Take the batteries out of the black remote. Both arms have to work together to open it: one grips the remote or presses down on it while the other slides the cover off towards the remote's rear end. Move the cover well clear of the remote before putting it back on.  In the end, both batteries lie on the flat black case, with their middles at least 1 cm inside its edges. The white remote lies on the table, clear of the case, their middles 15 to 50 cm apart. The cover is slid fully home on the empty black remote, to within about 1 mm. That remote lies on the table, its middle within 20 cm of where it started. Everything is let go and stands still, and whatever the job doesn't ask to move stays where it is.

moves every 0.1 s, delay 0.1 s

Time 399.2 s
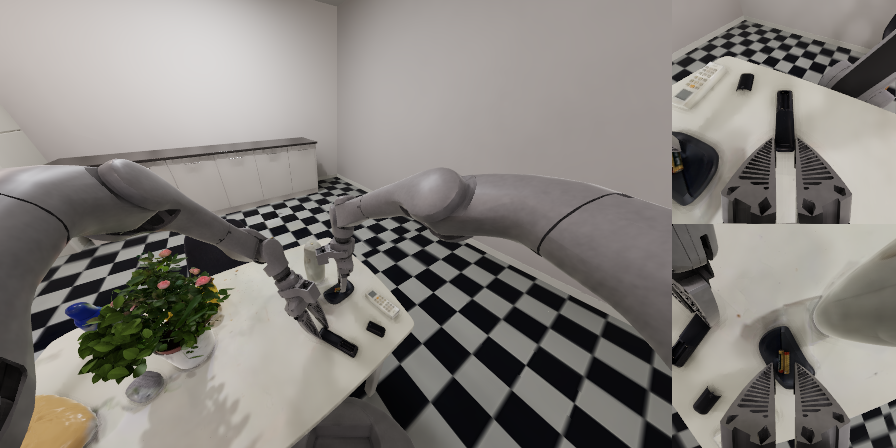C533 R504664382501600500483500599039e550545321 L487671340547584475452500412034e426528321 E500533

R498497500e504502501
R499498501e503504500
R503502499
R501501498
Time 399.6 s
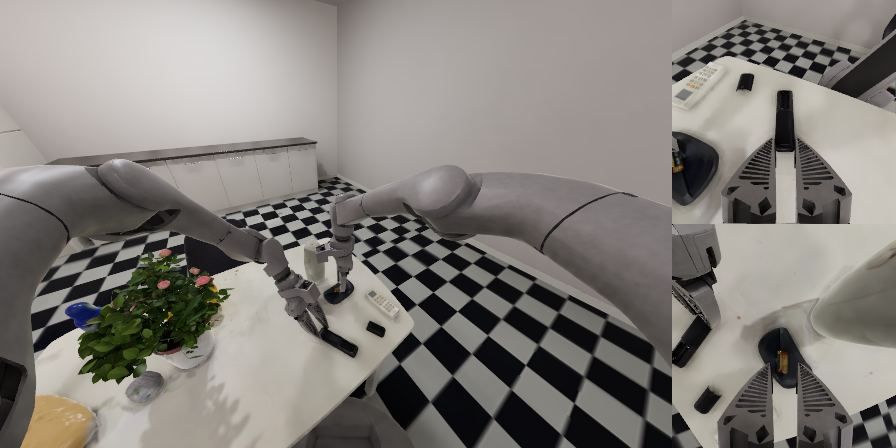C533 R504663383500600500483500599044e550545321 L487671340547584475452500412034e426528321 E500533

hold
hold
hold
hold
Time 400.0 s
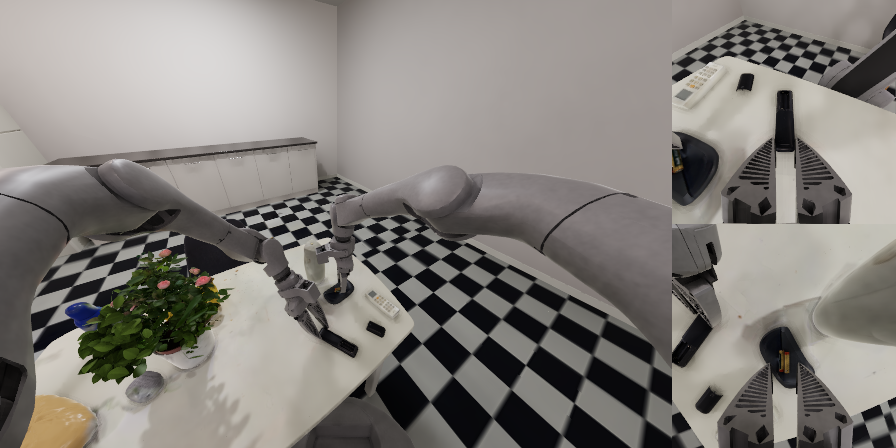C533 R504663382500600500484500599044e551545321 L487671340547584475452500412034e426528321 E500533

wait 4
Re500499500
R499501500501503502500e505495502
R501501500501506504500e512490503
R505500498501509505500e520484504
R511499496502512505500e525479504
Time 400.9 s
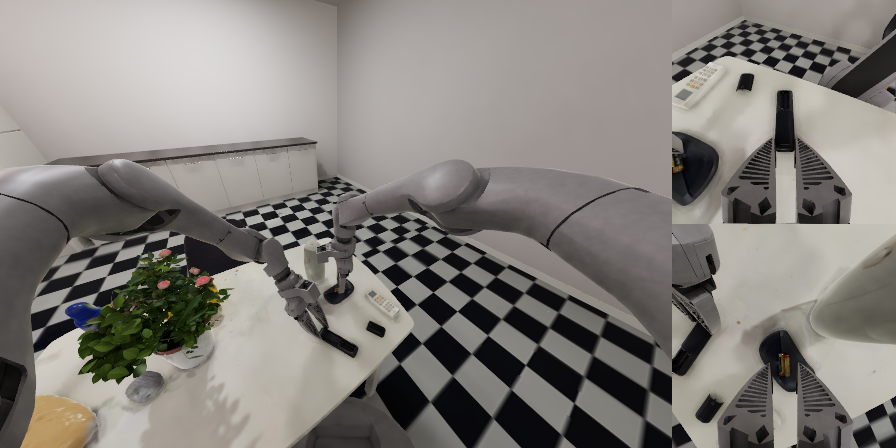C533 R503663382494600501492498600044e556541322 L487671340547584475452500412034e426528321 E500533

R517498491502515505500e531474503
R525496485501518504500e534471501
R531494478500519502500e535470499
R537492471500519499500e536470496
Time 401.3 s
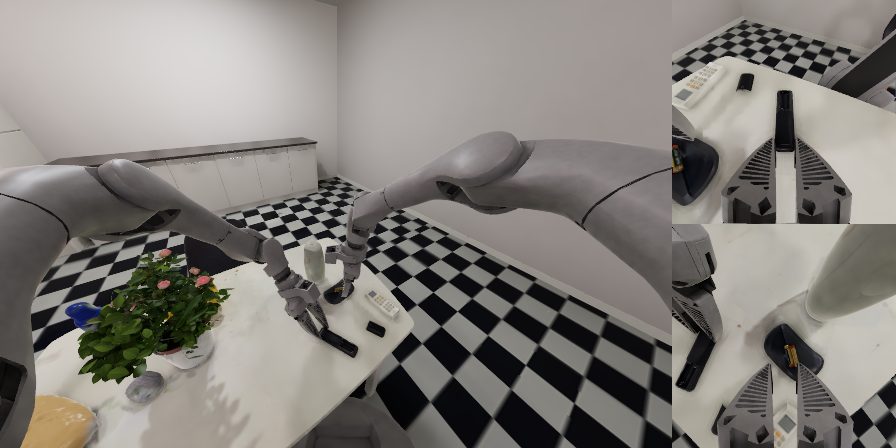C533 R509663376489599505513497599044e566532322 L487671340547584475452500412034e426528321 E500533

R541490463499518498500e535472493
R543489455497517496500e535473491
R542488452496515495500e531476490
R538488451496512495500e528479489
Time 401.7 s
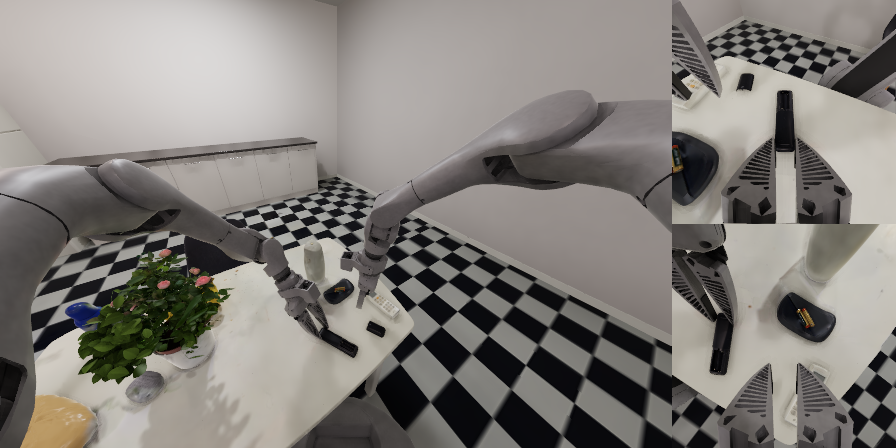C533 R525659356494600504540499592044e580521319 L487671340547584475452500412034e426528321 E500533

R532488457497509495500e523483490
R524490466497506496500e517488492
R515494479498503498500e510493495
R507498491e505498498
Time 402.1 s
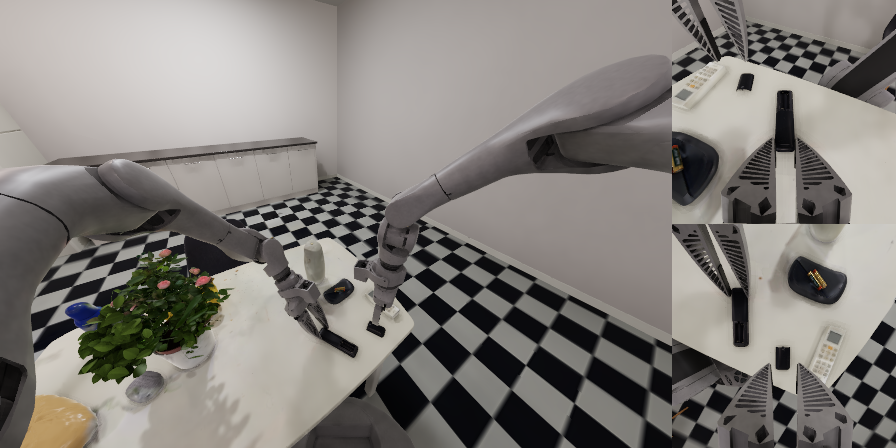C533 R535655342500600500548500588044e587516316 L487671340547584475452500412034e426528321 E500533

R503500498
hold
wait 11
R500506500
R500512500
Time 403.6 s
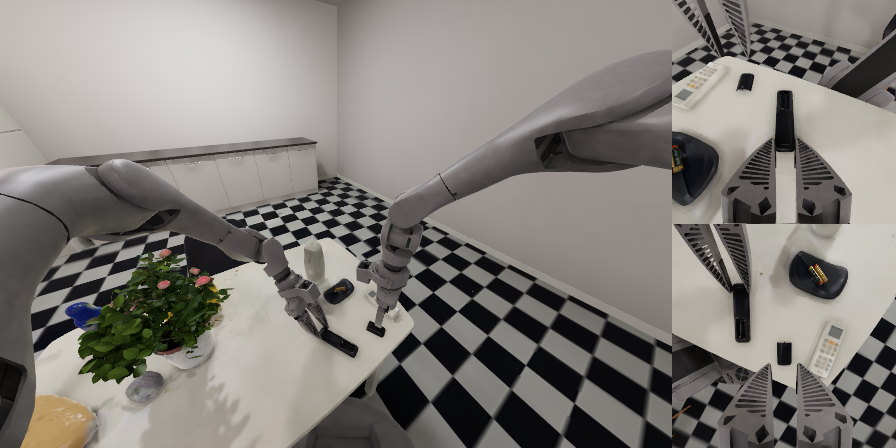C533 R536655342500600500548500588044e588516316 L487671340547584475452500412034e426528321 E500533

R499516500
R498516502
R499515503
R499512503
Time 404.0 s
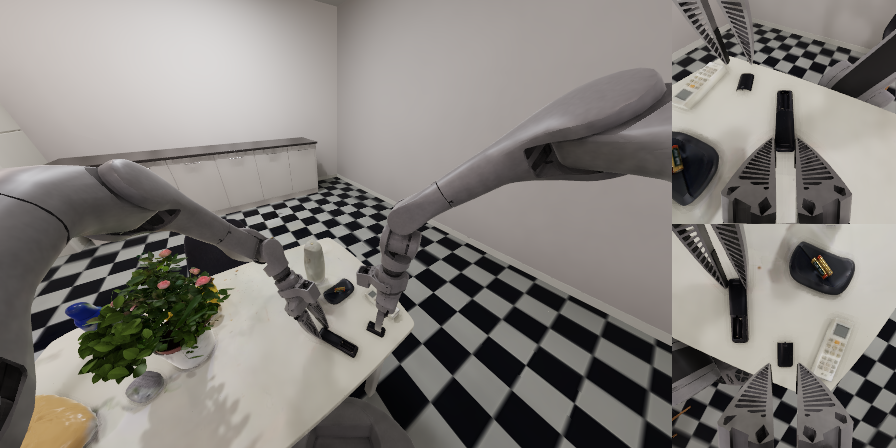C533 R536661341500600499549501587044e587519316 L487671340547584475452500412034e426528321 E500533

R498511502
R498511502
R499511503
R499510503
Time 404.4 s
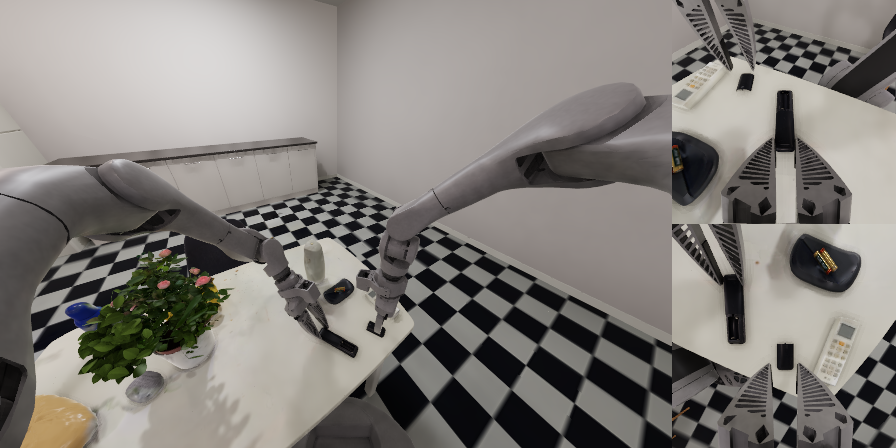C533 R536664341500600499549501587044e587522317 L487671340547584475452500412034e426528321 E500533

R498509502
R498508502
R499507503
R499507503
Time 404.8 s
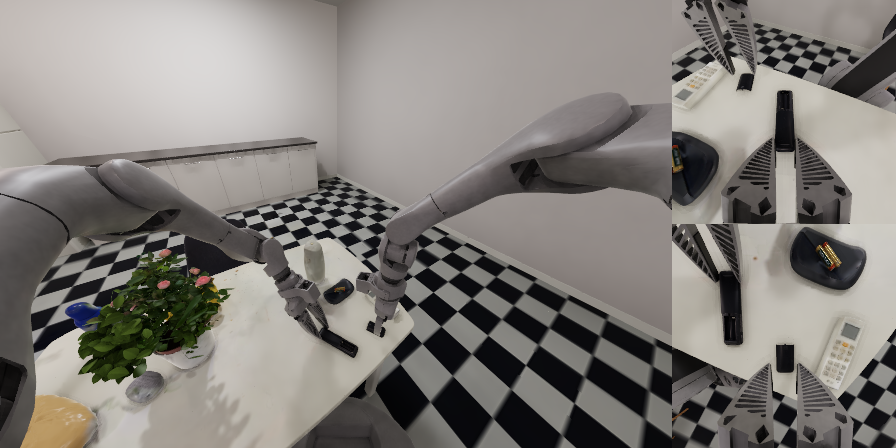C533 R536667341500600499549501587044e586524317 L487671340547584475452500412034e426528321 E500533

R498507503
R498506502
R498505502
R499505503
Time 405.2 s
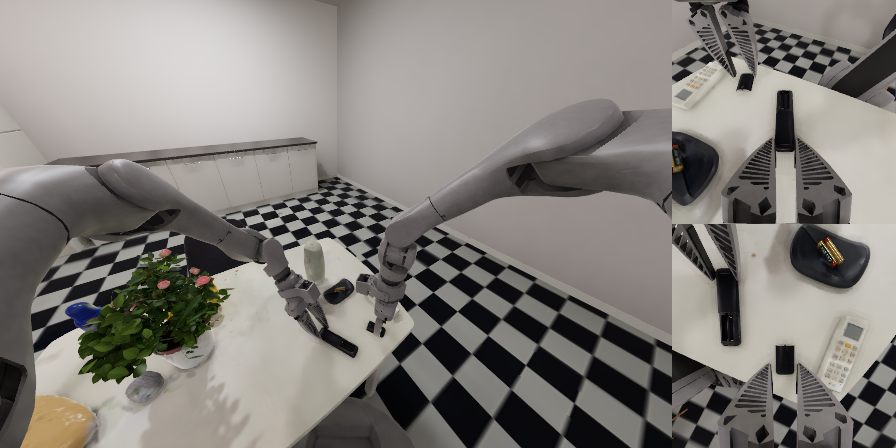C533 R536669341500600499549501587044e586525318 L487671340547584475452500412034e426528321 E500533

R499505503
R498505502
R498503503
R499503503
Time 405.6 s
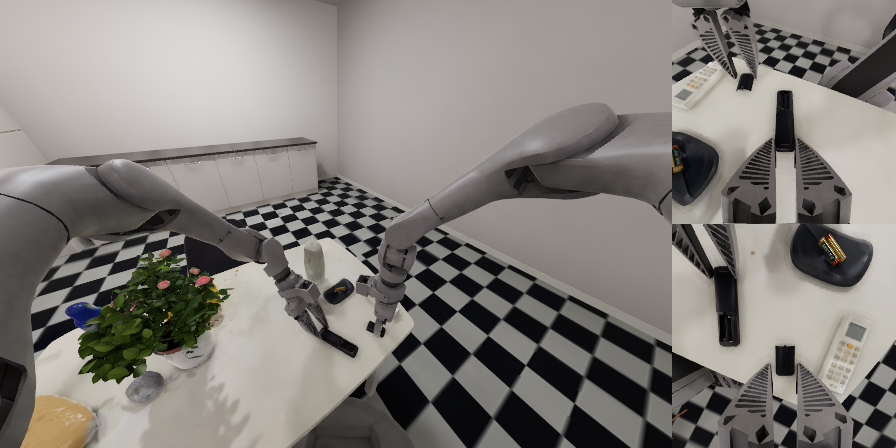C533 R536670341500600499549501587044e586526318 L487671340547584475452500412034e426528321 E500533

R499504503
R498504502
R498504502
R498504502
